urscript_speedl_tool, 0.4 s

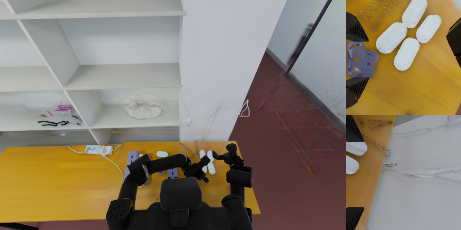R 329 1032 612, -27 55 79, 94 -1 33, 108. L 196 1101 440, 33 91 25, 60 0 -80, 66. Camera 1170, -1 73 68, 100 1 0

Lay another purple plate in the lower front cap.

speedl(in_tool([0.000, 0.000, 0.000, 0.00, 0.00, 0.00]), a=5) # right
rq_move(0) # right
speedl(in_tool([-0.193, -0.148, -0.100, -0.15, 0.00, 0.33]), a=5) # left
rq_move(196) # left
